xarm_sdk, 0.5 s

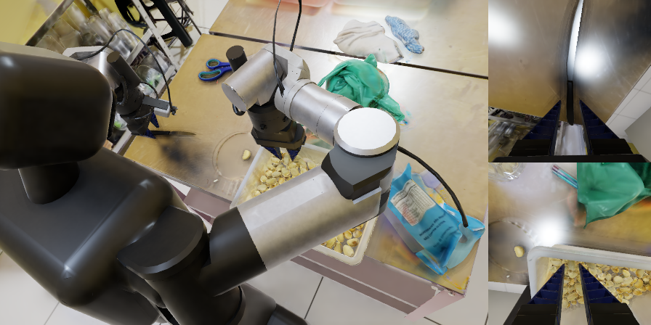R 325 -123 55, 0 0 -100, 23 -97 0, 29. L 269 316 16, 0 0 -100, -94 -35 0, 39. Camera 29 -436 814, 27 46 -85, 48 -83 -29
right.set_servo_cartesian([324.9, -122.7, 55.0, -179.9, 0.0, 13.3])
right.set_gripper_position(242)
left.set_servo_cartesian([269.3, 316.2, 16.1, -179.9, -0.1, -69.5])
left.set_gripper_position(321)

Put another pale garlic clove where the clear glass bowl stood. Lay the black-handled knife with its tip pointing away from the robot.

right.set_servo_cartesian([323.8, -123.5, 51.4, -180.2, 0.2, 13.2])
right.set_gripper_position(0)
left.set_servo_cartesian([270.0, 316.9, 13.5, -179.6, 0.1, -69.1])
left.set_gripper_position(0)
